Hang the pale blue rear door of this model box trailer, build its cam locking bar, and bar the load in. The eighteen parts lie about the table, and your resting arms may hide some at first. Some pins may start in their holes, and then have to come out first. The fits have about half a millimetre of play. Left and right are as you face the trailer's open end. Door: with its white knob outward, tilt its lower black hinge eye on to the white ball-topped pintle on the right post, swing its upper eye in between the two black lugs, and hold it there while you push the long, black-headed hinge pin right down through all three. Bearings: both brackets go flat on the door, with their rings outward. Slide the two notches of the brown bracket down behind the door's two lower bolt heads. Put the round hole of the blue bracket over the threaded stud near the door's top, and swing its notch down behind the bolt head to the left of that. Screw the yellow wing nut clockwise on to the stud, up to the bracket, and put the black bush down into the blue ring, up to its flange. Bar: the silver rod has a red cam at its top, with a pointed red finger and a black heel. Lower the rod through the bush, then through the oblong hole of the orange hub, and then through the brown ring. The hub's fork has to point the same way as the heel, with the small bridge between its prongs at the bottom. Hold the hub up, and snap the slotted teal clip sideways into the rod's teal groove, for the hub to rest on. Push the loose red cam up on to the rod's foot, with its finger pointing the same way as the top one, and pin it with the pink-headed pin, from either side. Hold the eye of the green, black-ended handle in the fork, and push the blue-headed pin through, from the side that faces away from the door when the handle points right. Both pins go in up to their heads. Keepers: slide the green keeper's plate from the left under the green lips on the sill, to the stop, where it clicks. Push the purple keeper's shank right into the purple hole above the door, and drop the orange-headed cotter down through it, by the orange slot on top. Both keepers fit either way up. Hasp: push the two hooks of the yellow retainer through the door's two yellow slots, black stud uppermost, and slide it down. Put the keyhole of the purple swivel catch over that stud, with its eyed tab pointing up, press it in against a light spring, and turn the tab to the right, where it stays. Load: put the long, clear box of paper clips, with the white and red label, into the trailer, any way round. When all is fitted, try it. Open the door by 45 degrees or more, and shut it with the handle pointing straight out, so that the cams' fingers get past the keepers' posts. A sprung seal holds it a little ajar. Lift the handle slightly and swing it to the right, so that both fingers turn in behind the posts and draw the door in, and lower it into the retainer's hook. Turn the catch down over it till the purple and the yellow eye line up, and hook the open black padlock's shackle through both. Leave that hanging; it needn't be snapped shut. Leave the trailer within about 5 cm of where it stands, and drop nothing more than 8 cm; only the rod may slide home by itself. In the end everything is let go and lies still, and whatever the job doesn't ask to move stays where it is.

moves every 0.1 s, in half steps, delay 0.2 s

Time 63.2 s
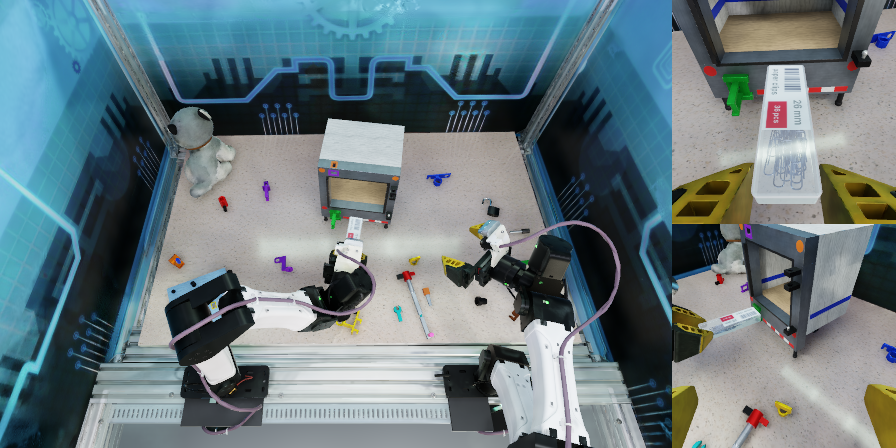C559 R563690351434531568571499570093 L504719361515540590599501483035

L508486526506496494500
L508484528506498494500
L507482522506498494500
L507484516506498494500
L507484512506498494500
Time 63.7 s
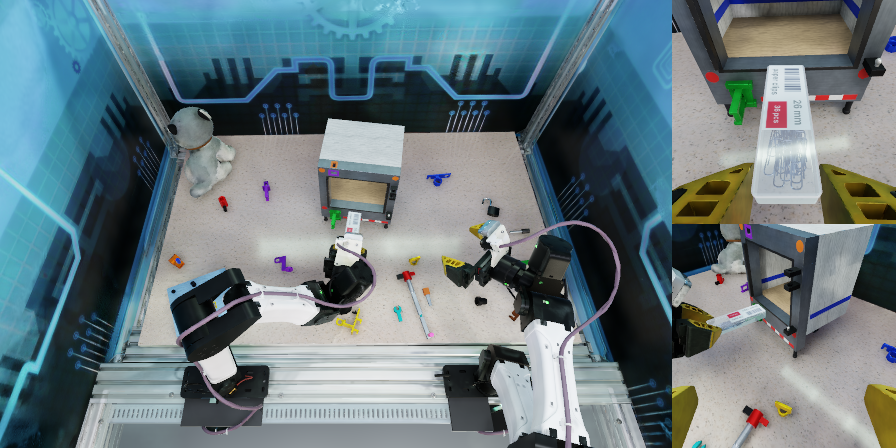C559 R563690351434531568571499570093 L504720365514540591599501485035

L507484510506498494500
L505484510506498494500
L505484510506496494500
L504486508506496494500
L502490506504496496500
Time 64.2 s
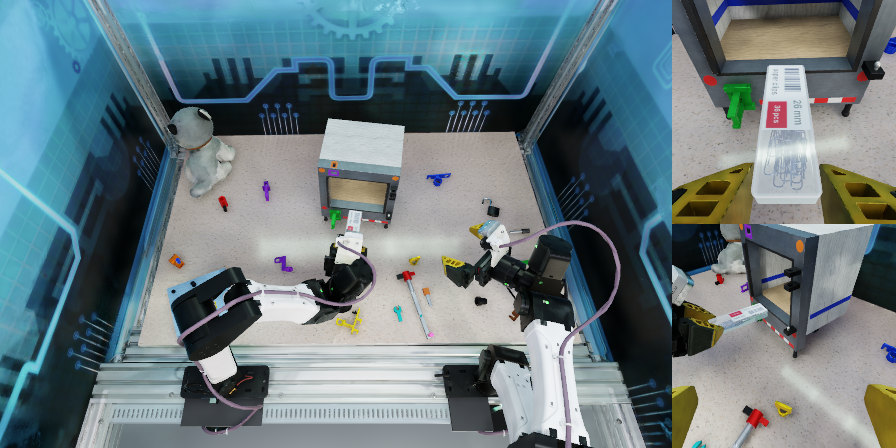C559 R563690351434531568571499570093 L505719365514539591599500484035

L496494504
L494498502
L494498502
L494500500
L496500500
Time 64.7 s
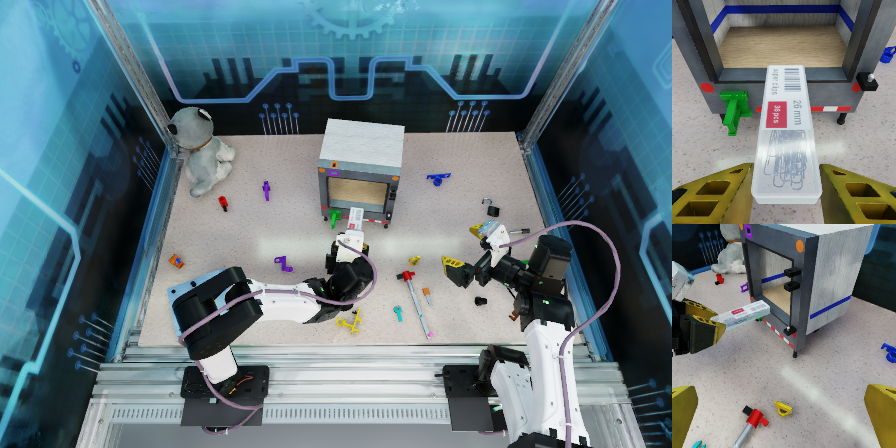C559 R563690351434531568571499570093 L505718366515538591599499485035

hold
hold
hold
hold
L504502528
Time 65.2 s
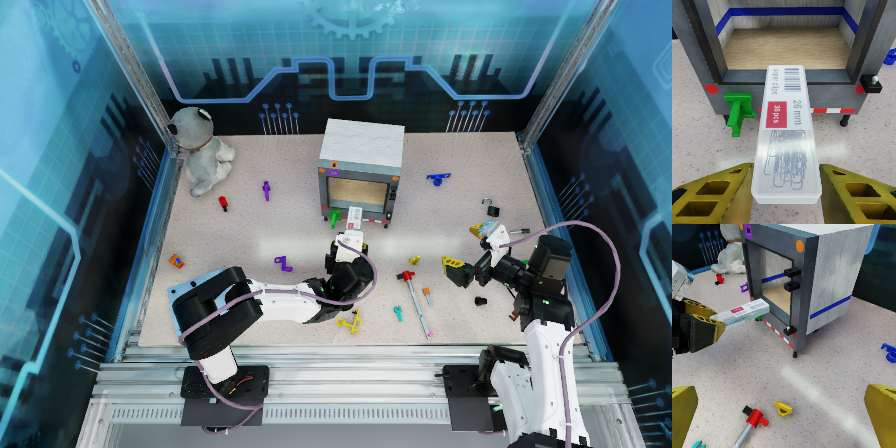C559 R563690351434531568571499570093 L505718366514537592599499486035

L508504558
L513504579502502500500
L519504577502506500500
L525500551500510500500
L529498540500512500500
L528498534500514500500
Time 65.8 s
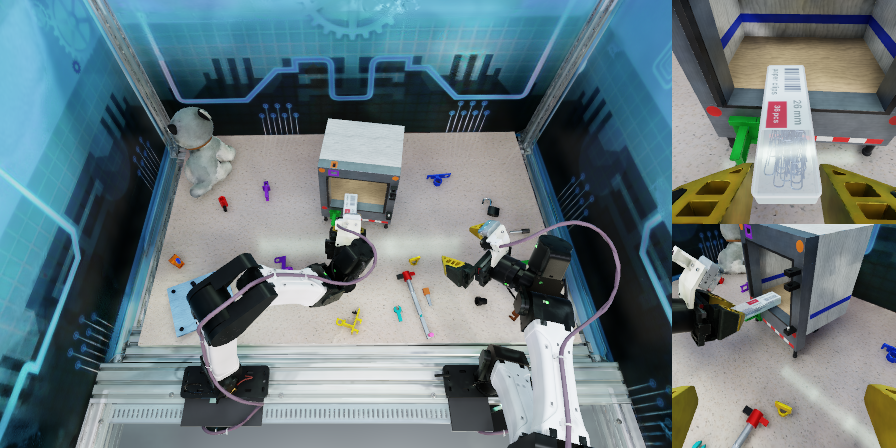C559 R563690351434531568571499570093 L504719380508537593600499492035

L524504535500512502500
L520508529498512502500
L519506523498512502500
L519504519500512500500
L519502517500510500500
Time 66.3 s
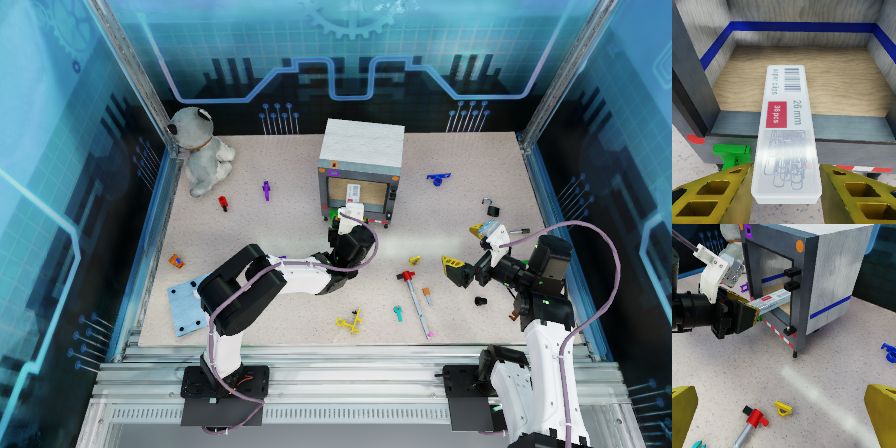C559 R563690351434531568571499570093 L505719386509537593600499491035

L519504515500510500500
L519504515500510500500
L519504517500510500500
L519504513500510500500
L516502507500510500500
